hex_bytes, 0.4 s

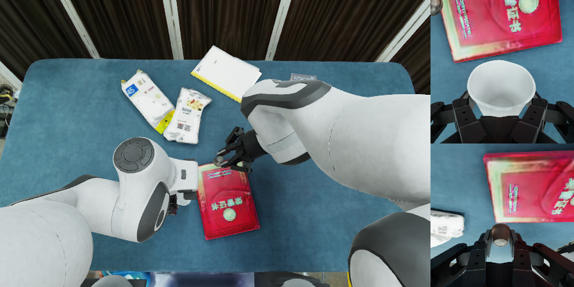R 34 775 252, -65 75 -10, 17 1 -99, 25. L -103 779 153, 9 100 0, 3 0 -100, 66. Camera 873, 1 93 36, 100 -1 0

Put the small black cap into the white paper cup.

60AA128168936848A8DD0800800800800800800393
